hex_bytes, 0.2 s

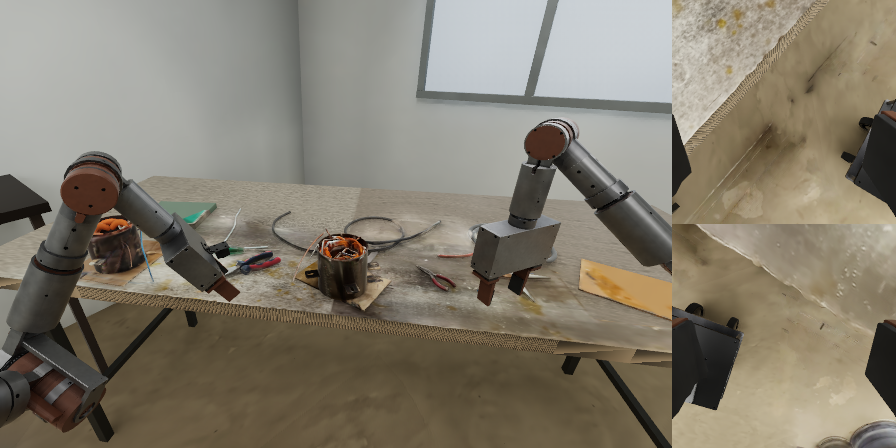R 319 385 493, -1 100 1, 92 0 39, 72. L -216 382 515, 42 87 27, 53 0 -85, 72. Base. Camera 502, 0 44 90, 100 -1 0

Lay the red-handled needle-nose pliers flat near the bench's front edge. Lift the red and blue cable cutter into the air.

800800800800800800000800800800800800800000884809812
